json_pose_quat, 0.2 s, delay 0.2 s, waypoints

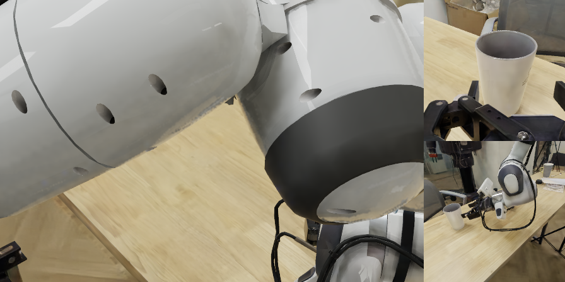R 649 41 103, 74 59 -33, 62 -78 -1, 84. Camera -7 -395 815, 51 61 -60, 77 -64 0
{"arm": {"position": [0.649, 0.041, 0.103], "rotation": [0.197, -0.770, -0.266, -0.545], "gripper": 0.084}}

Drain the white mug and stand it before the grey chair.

{"arm": {"position": [0.637, 0.043, 0.117], "rotation": [0.201, -0.762, -0.270, -0.553]}}
